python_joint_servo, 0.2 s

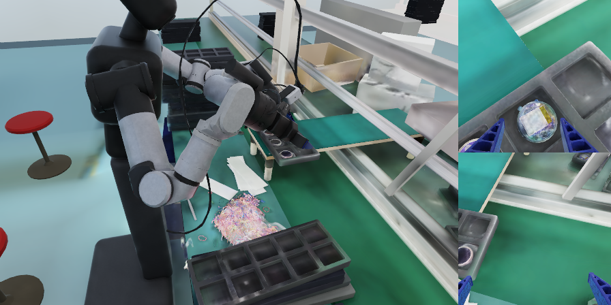R joints -19 -47 -27 -133 -59 91 -82, 441 -313 346, 79 22 -57, 28 -96 2, 103. L joints -61 20 -34 -81 30 66 70, 566 -49 201, 61 -39 -69, -54 -84 0, 51. Camera 94 -951 787, 18 80 -58, 97 -22 0
right.servo_j([-0.324, -0.814, -0.480, -2.313, -1.035, 1.585, -1.436])
right.gripper.move(0.103)
left.servo_j([-1.062, 0.341, -0.598, -1.413, 0.532, 1.158, 1.225])
left.gripper.move(0.051)

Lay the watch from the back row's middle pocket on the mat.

left.servo_j([-0.982, 0.318, -0.469, -1.467, 0.540, 1.200, 1.376])
